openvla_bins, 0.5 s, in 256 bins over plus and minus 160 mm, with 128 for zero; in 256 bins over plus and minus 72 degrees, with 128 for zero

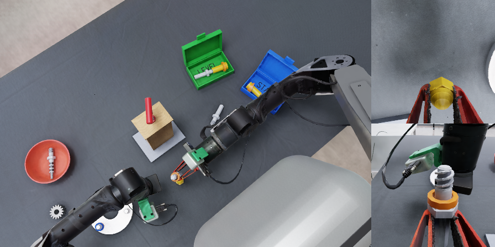R -19 144 780, -76 64 11, -61 -76 21, 13. L -125 200 851, 1 27 96, -93 35 -9, 24. Camera 919, 0 -28 -96

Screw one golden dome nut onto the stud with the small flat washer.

146 161 130 125 133 121 0 129 125 115 131 125 108 22
